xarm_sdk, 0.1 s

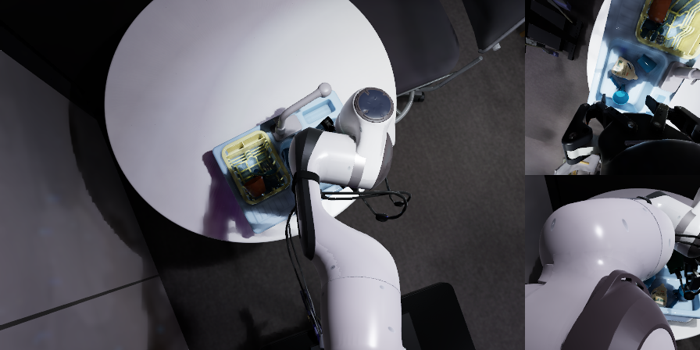R 638 -98 171, 0 0 -100, 92 40 0, 88. Camera 485 161 1145, 16 -6 -99, -33 -94 0
arm.set_servo_cartesian([637.6, -97.7, 171.3, -179.8, -0.1, 113.7])
arm.set_gripper_position(850)

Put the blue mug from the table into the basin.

arm.set_servo_cartesian([592.2, -62.8, 207.6, -179.8, -0.2, 112.8])
